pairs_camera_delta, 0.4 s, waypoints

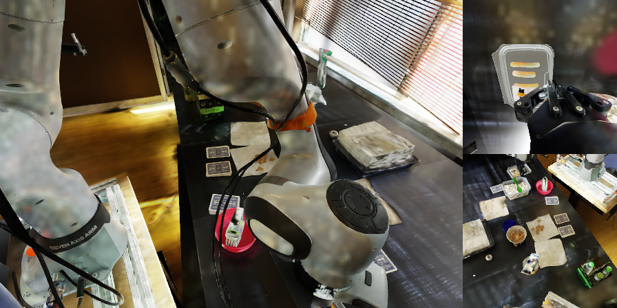R 152 317 477, 2 77 64, -33 -60 73, 7. Camera 572, -2 -76 -65

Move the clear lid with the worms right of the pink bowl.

position x=-2 y=-1 z=+1 rotation rx=+0.2 ry=+0.0 rz=-0.1 grip=+23
